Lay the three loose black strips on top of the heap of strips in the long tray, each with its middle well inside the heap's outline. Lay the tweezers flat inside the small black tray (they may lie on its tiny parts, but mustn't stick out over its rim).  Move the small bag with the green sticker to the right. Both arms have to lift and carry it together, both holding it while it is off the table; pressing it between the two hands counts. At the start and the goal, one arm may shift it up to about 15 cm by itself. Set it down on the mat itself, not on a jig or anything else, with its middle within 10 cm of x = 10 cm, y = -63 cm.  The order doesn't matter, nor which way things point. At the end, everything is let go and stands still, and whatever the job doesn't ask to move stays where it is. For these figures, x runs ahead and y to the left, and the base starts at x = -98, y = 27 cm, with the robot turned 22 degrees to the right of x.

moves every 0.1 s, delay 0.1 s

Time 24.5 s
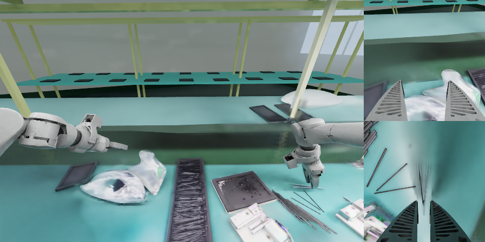C527 R660657378540592495512500599029e614552301 L420608393509569571599500488109e384565262 E500527

R498506499e496498505
R499499504
R499499502
hold
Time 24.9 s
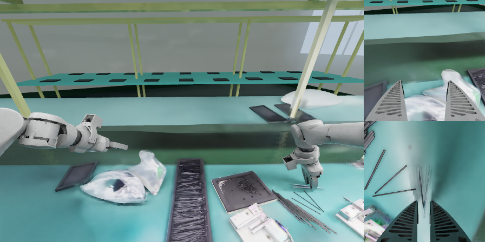C527 R660659378540592495512500599029e613552302 L420608393509569571599500488109e384565261 E500527

hold
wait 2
R500500500500501500478
R501500500500501500478
R500500499500500500492
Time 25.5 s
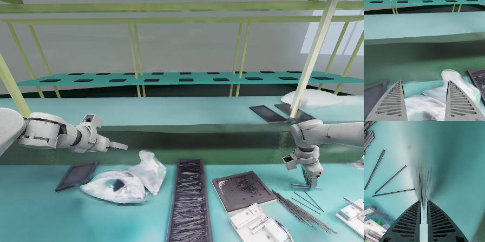C527 R660659378540592495512500599011e613552302 L420608393509569571599500488109e384565262 E500527

hold
hold
hold
R500494500
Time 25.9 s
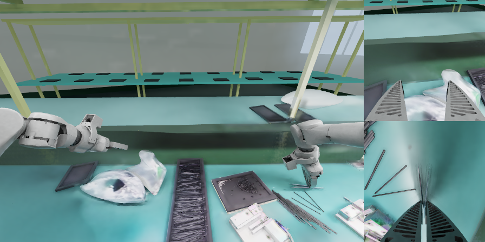C527 R660659378540592495512500599008e613552302 L420608393509569571599500488109e384565262 E500527

R499488500
R493477500
R487470500
R486474502
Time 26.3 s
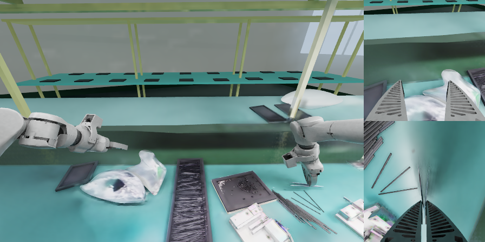C527 R657654378539592495512500599008e615549301 L420608393509569571599500488109e384565262 E500527

R490482502
R496491500e500488502
R501495500e499492503
R500494506
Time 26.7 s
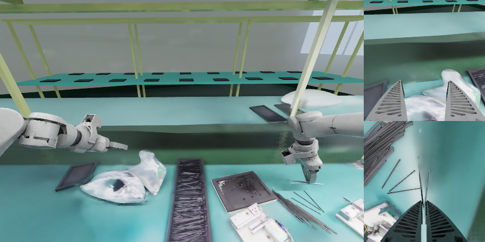C527 R654649376539592494512501599008e617544300 L420608393509569571599500488109e384565262 E500527

R500497504
R501498503
R501498503
R500498502
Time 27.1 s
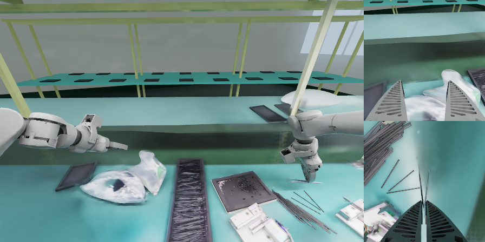C527 R654648377539592495512500599008e617543301 L420608393509569571599500488109e384565262 E500527

R500498501
hold
hold
hold
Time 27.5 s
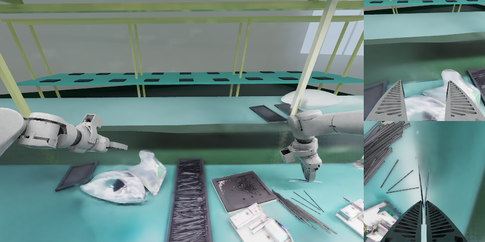C527 R654648378540592495512500599008e617543301 L420608393509569571599500488109e384565262 E500527

R495500500
R490500499
R478500498
R468500496
R454500493499499500500e496486506
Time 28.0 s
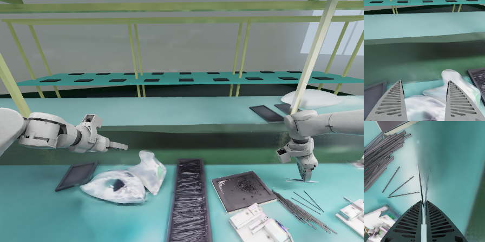C527 R647648378540592496512499599008e617542301 L420608393509569571599500488109e384565262 E500527

R443500491e493484510
R434496497500498500500
R432498495
R430500492500498500500
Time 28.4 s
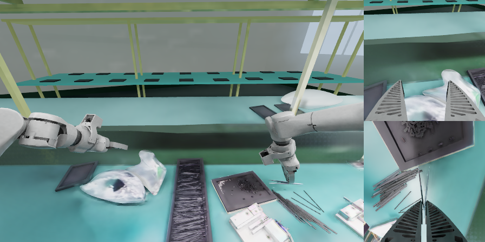C527 R625648375540592496511500599008e613537305 L420608393509569571599500488109e384565262 E500527

R430501490
R432502489499498500500e470494524
R432503489e465493526
R441500495499497499500
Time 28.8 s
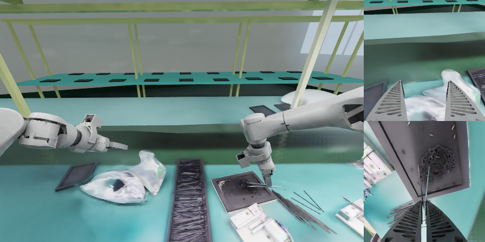C527 R598648371539592496510500600008e604536313 L420608393509569571599500488109e384565262 E500527

R447500495
R462511492
R475520492
R488522494e486507505
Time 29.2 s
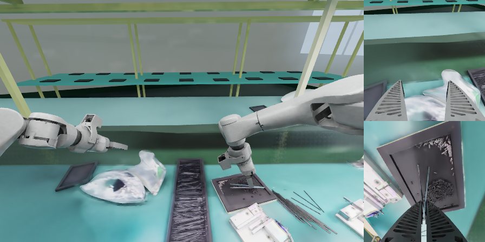C527 R579649370540592498507499600008e593537319 L420608393509569571599500488109e384565262 E500527

R495520495e490504503
R498513499
R499510497
R500507496
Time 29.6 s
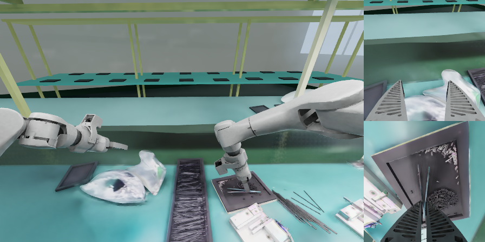C527 R577655370540591498507499600008e589540320 L420608393509569571599500488109e384565262 E500527

R499504497
R499502497
R499502497
R499502497
R499502497
R499502497
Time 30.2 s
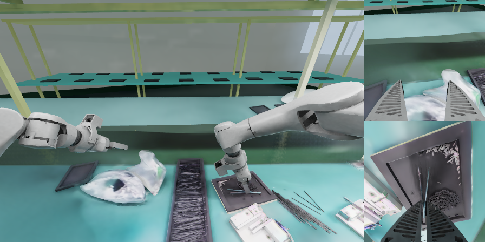C527 R577656369540591497507500600008e589541320 L420608393509569571599500488109e384565262 E500527

R500501498
hold
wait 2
R500500500500499500507
R500500500500499500507
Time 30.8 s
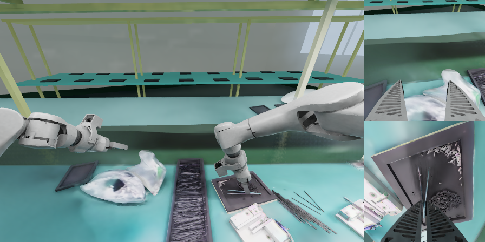C527 R577657369540591497507500600008e589541320 L420608393509569571599500488109e384565262 E500527

R500499500501500500505
hold
hold
hold
